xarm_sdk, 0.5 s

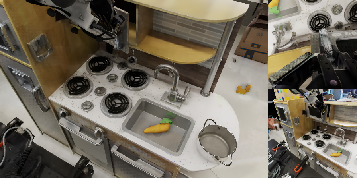R 710 10 411, 35 -6 -93, 21 98 1, 19. Camera 220 -361 832, 56 34 -76, 52 -85 0
arm.set_servo_cartesian([710.0, 10.1, 410.9, 179.2, 21.1, 167.6])
arm.set_gripper_position(179)

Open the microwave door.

arm.set_servo_cartesian([626.0, 48.0, 411.2, 179.9, 20.1, 154.3])
arm.set_gripper_position(4)
